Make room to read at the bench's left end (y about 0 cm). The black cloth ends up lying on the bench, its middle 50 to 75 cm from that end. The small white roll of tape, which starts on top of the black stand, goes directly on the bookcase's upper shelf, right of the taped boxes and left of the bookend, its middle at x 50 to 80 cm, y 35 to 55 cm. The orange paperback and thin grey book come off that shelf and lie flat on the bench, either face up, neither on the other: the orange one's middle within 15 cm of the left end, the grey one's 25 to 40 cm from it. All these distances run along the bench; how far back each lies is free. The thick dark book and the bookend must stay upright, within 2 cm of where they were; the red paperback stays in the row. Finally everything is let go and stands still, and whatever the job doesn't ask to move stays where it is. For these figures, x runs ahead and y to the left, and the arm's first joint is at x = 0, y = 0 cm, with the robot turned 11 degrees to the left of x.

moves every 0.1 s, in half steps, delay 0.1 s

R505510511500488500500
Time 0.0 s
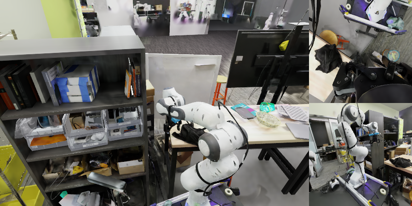C533 R535717478516597484421503439089e571636380

R509522520500478500500
R519540540500458500500
R527556554500444500500
R533566562498434501500
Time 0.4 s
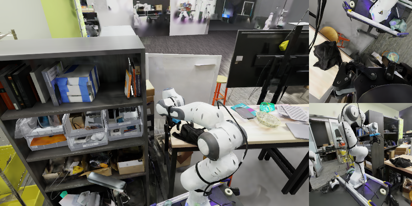C533 R536720481517597485428502431089e571635382

R533570564498430501500
R532570567497428499500
R532568565499428498500
R530566566500428500500
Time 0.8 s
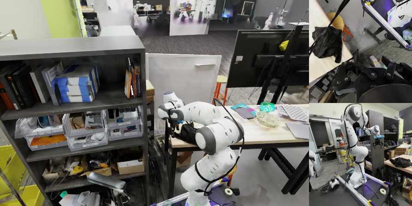C533 R540730490520597491455501411089e570634388

R530566566500426500500
R532566565500426500500
R533566562500426500500
R531566563500428500500
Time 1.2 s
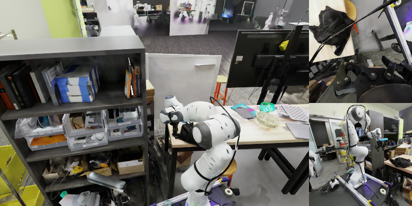C533 R544740500522598498490501401089e568634395

R531566563499428498500
R531566563499428498500
R529566564499426498500
R528564562499430498500
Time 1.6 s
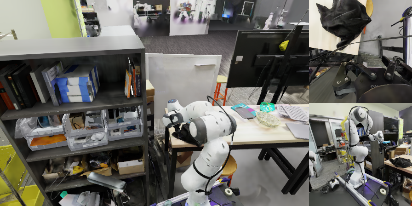C533 R549750509520598505525500403089e566634402

R527560560499432498500
R525554555499440498500
R523548549500444500500
R517538541500454500500
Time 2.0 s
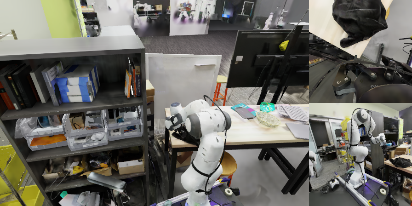C533 R553760517518598511555499416089e563635410

R511530537501462502500
R505522528501472502500
R504514524501478502500
R501506519501486502500
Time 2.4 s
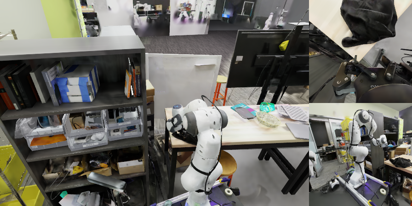C533 R555765521516598514569499428089e561636415

R502500514501490502500
R500498511501494502500
R500496511
R499496509
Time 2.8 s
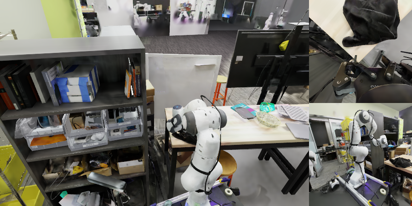C533 R555766522516598515572499431089e561637416

R499496509
R501498508
R500500506
hold
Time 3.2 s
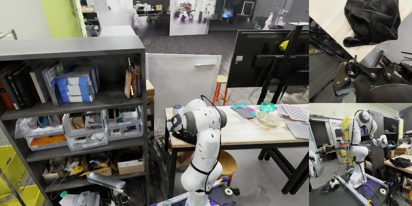C533 R555765523515598515573500432089e561637416

hold
hold
hold
hold
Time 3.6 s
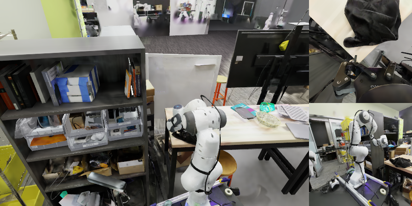C533 R555765524515598515573500432089e560637417

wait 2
R500522500
R501544502500502500500
R502566504498504501500
R503580503
R506586504498504501500
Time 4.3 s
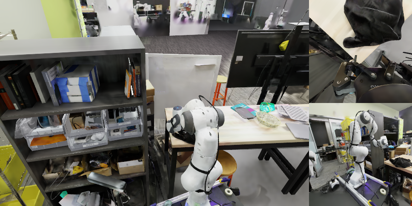C533 R555770524514598515572500431089e558638420

R507584506499504498500
R522572521
R534560535
R557538554500508500500
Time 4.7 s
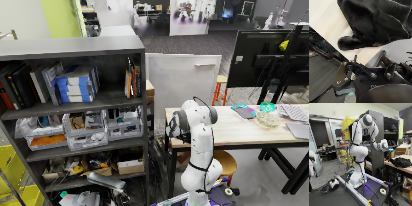C533 R556782526515598515571500430089e554642429

R575520566502512499500
R589508573501518497500
R596504575501522497500
R600504573501526497500
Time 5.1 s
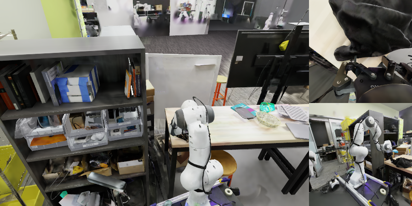C533 R570785536517597515565500424089e554647438

R602506572498526496500
R603506570498526496500
R605506569498526496500
R610506565498524496500
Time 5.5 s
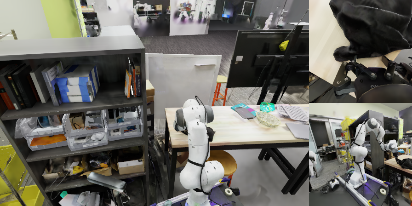C533 R583785545520597514556501417089e556652445

R612506561498522496500
R618506559498520496500
R622506557498520496500
R625506556498518496500
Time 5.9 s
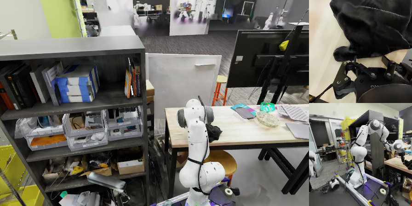C533 R603785555524596513546501411089e561658453

R628506557498516496500
R631506554498514496500
R630506552498512496500
R632506551498512496500
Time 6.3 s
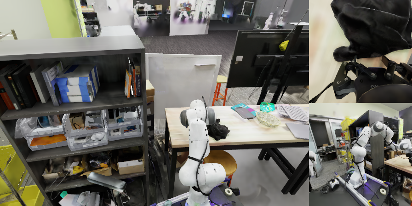C533 R623785563527596512539500408089e567666460

R629506550498510496500
R629506550499510498500
R628508552499510498500
R631508554499510498500
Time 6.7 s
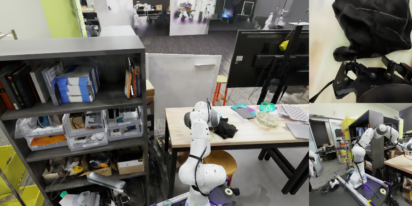C533 R640785568530595511535500406089e574674464

R632508555499510498500
R627506555501510497500
R625502554501510497500
R569468536502508499500
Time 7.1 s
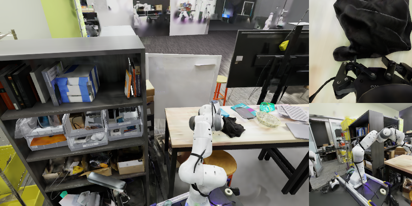C533 R660785574533594509530499405089e584685468

R514434518
R485396500500504504500
R473366483497506508500
R485352469496508510500
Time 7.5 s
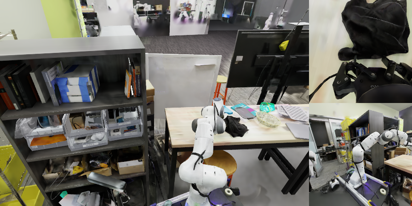C533 R666776578533594510528501404089e589688468

R499352461494508511500
R507374460494508511500
R513396464496508510500
R511426474497506508500
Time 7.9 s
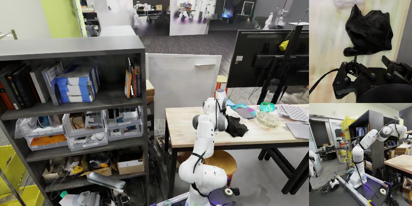C533 R666758574530595508525500403089e588681465

R507446480497504508500
R501468487498504505500
R497480488498502505500
R496488491
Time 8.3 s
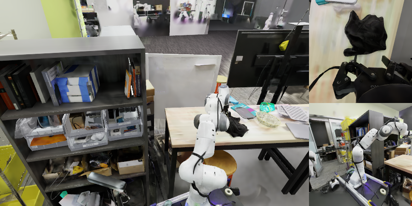C533 R668750573529596507523500403089e590679464

R496490491
R498490490
R498490490
R499490492
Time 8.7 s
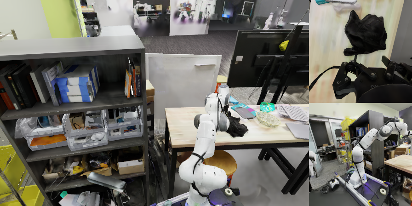C533 R667750572528596506523500403089e590679464

R500492494
R498494494
R498498496
hold
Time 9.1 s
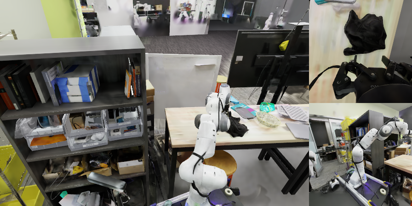C533 R667749572526596506523500403089e591678463

hold
R501502497
R501502497
R501502497
R501502497
R501502497
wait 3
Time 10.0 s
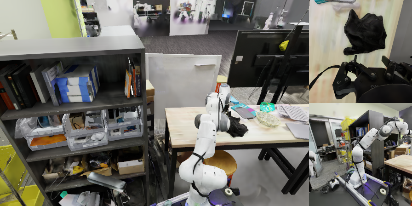C533 R667749571526596506523500403089e591678463

hold
hold
hold
R505506472502508504481
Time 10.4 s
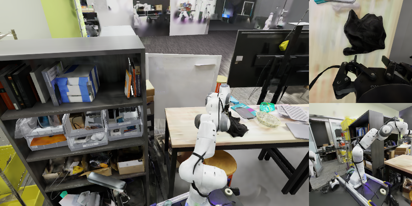C533 R667749571526596506523499403089e591678463

R508512442504514509481
R519520395505524517482
R525526357507534523500
R525528331511540530500
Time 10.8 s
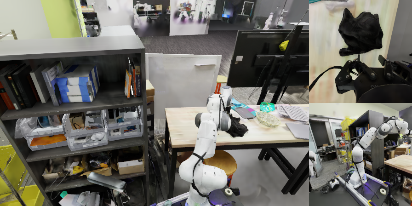C533 R671752561523597503516499401070e591671458

R520530320512542534500
R517530317514544533500
R516530320514544533500
R515530324514542533500
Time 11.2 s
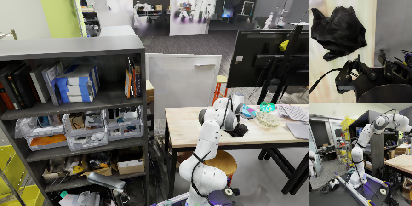C533 R676758534509600503495503400070e593659447

R519530327513542531500
R525530331515540531500
R528528334516540528500
R527528337516540528500
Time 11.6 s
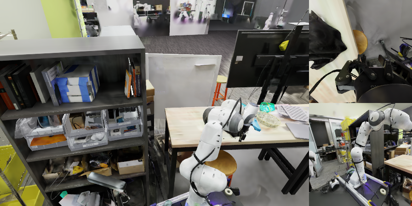C533 R678763510495600504477503403070e595653438

R525526338515540526500
R516526337515540524500
R508524338515538524500
R493522343514536522500
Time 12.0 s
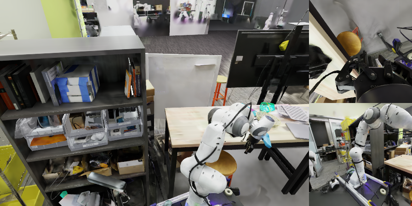C533 R681769484484598510458502409070e598649429

R481520347512536519500
R466518358511534515500
R456516369510530513500
R442516381509526507500
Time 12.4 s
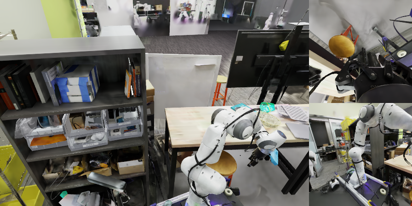C533 R677775459475596514444498417070e598646422

R433514387509524501500
R418514398507522495500
R404510406505518491500
R396508411504514490500
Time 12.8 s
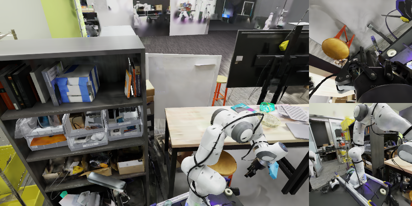C533 R665781441473595516436495423070e593641413

R390504414502512488500
R398500421502512488500
R404498427502514488500
R425494440502516488500
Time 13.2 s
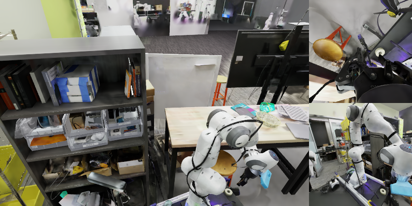C533 R647785428476596515435495424070e584636402

R441494447504516488500
R463490459504516490500
R478488468502514490500
R500486478503514492500
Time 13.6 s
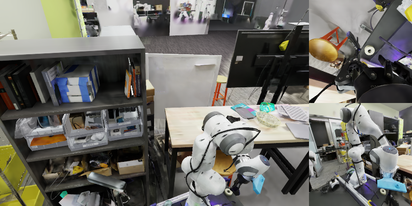C533 R635787421479597514433496425070e575635392

R514484488503512492500
R523484493504512494500
R527484493502512495500
R529486492502512495500
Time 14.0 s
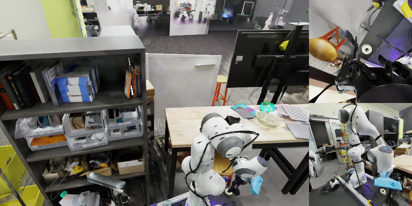C533 R632787420480597515433497426070e572634389

R529486492502512495500
R527486493502510495500
R520488496501508497500
R514490498
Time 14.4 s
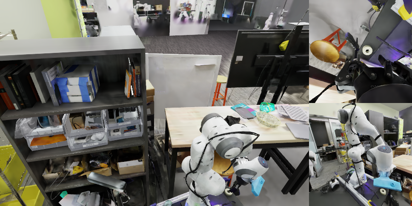C533 R634786419482597516430499429070e571634388

R506496500
hold
hold
R496502500
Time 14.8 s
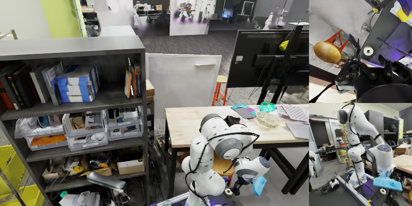C533 R636785419484597517429500430070e570634388

R496502500
hold
hold
hold
hold
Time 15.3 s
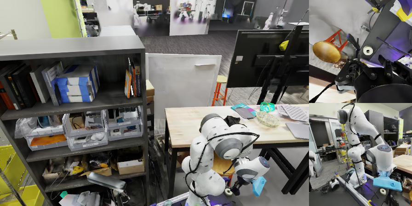C533 R635785419483597517429500430070e571634388

hold
R495518504
R490534508
R486550512
R484562513
R485566506
R490564496
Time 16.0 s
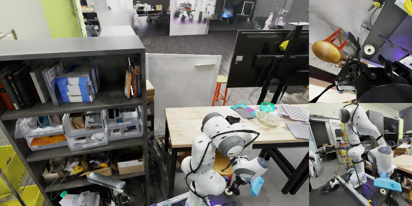C533 R633789422482597518428500431070e574635391

R495558489497496497500
R500554489498496496500
R506548489498496496500
R509548490496496495500
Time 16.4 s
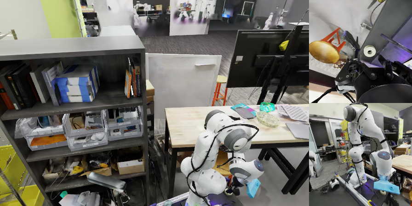C533 R631796422481596519428499431070e581636400

R511538489496496495500
R509528490496496495500
R507520491496496495500
R507514491498496494500
